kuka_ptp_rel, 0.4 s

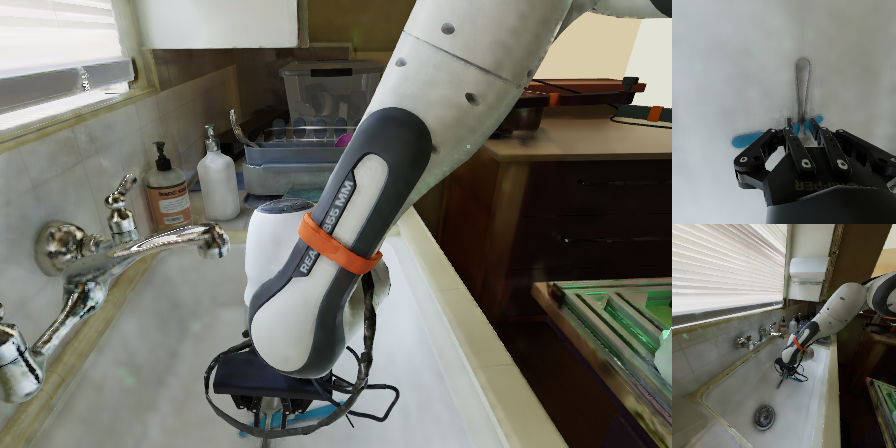R joints 6 46 -9 -111 35 162 59, 612 -40 22, 11 8 -99, 99 -4 11, 31. Camera 531 344 539, -4 -90 -44, -100 4 0

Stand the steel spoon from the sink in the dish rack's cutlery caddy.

PTP_REL {A1 0.55, A2 0.12, A3 -0.46, A4 0.04, A5 -0.27, A6 0.07, A7 0.67}
